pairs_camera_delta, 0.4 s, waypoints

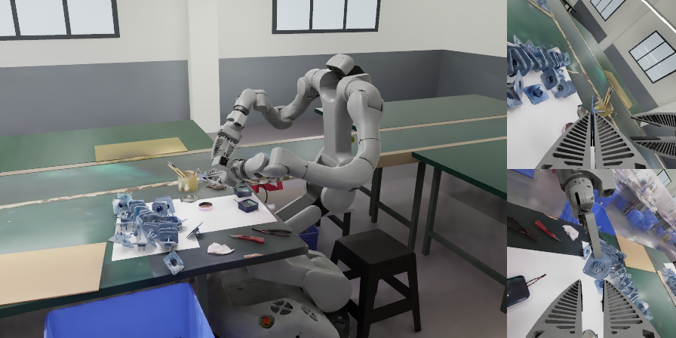R -146 -38 1876, -35 82 -45, -83 -49 -26, 37. L -172 29 1783, -63 12 77, 26 -90 35, 2. Camera 827, 0 -94 -34

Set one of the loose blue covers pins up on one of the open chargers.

R: position x=-6 y=-2 z=-16 rotation rx=+2.4 ry=-4.8 rz=-1.5 grip=-1 | L: position x=+11 y=-6 z=-1 rotation rx=-0.2 ry=+1.7 rz=+1.1 grip=-2
